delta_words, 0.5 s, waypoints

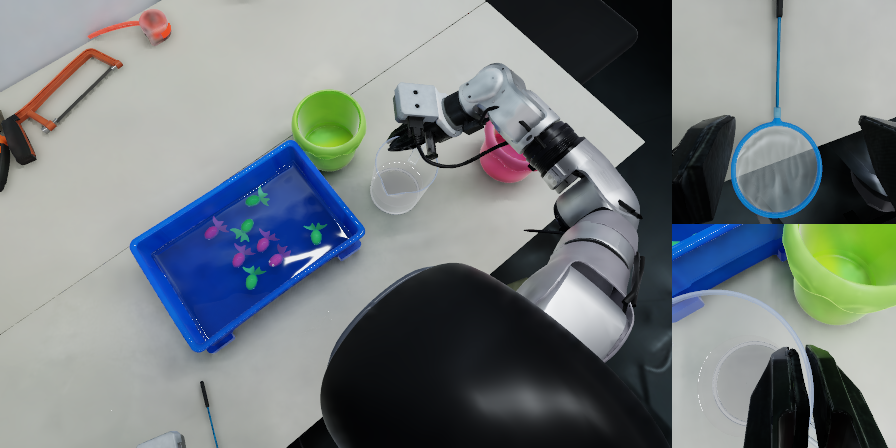R 89 621 335, -69 72 -5, -8 0 100, 8. L -164 658 -112, 2 93 38, 93 -16 34, 71. Camera 726, 0 95 31, 100 0 0

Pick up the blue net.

R right 2 down 5 near 4 ccw 1 tipright 1 open 29 L right 1 tipaway 0 close 1
